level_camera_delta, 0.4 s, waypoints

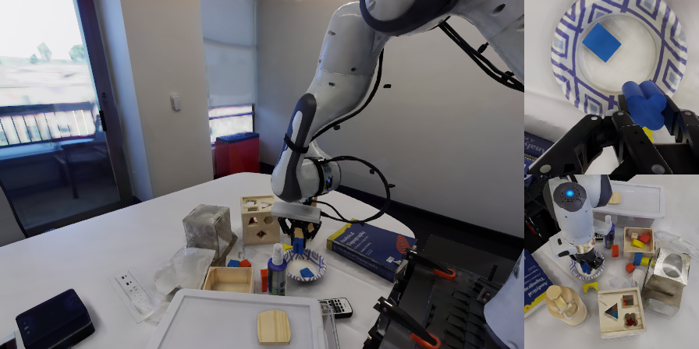R 114 504 691, 2 100 0, -93 2 37, 36. Camera 590, 0 36 93, 100 1 0

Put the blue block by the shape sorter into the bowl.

R516540494500501502464
